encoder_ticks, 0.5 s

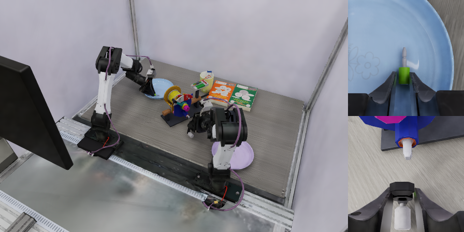R joints 26 80 16 40 -35 3, 236 -74 78, 41 85 -33, 82 -50 -28, 23. L joints 11 125 81 -37 58 79, 426 260 23, 24 -82 -52, -96 -29 2, 11. Camera -623 -412 1006, 65 33 -69, 45 -89 0
2346,2955,2232,2498,1648,2084,23,2176,3472,2968,1625,2707,2942,11

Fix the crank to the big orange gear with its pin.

2342,2955,2257,2536,1648,2076,0,2175,3474,2973,1617,2696,2944,0
